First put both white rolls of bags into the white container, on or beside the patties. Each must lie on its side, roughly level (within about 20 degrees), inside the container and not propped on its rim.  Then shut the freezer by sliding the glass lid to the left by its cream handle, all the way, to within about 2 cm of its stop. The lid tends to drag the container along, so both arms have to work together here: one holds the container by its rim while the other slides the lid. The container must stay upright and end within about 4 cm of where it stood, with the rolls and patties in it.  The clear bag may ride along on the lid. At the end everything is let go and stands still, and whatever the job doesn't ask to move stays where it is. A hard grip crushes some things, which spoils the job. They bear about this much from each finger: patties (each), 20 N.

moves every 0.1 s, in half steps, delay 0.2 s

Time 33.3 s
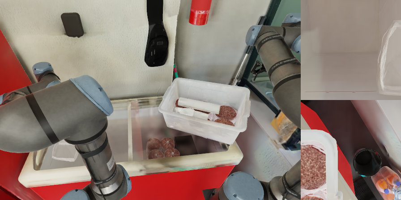C541 R648630429504600501590497457088 L378674409492600499511500401087

hold
hold
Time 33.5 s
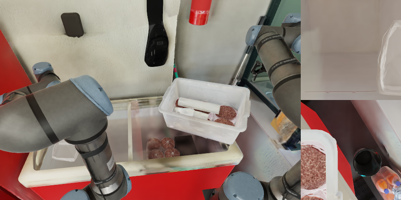C541 R648630429504600501590497457088 L378674409492600499511500401087

hold
hold
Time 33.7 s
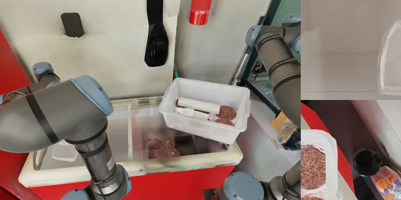C541 R648630429504600501590497457088 L378674409492600499511500401087

hold
hold
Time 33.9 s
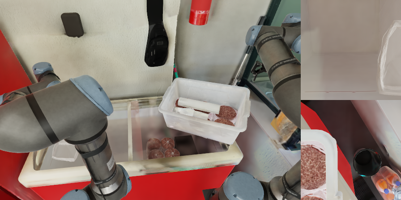C541 R648630429504600501590497457088 L378674409492600499511500401087

done
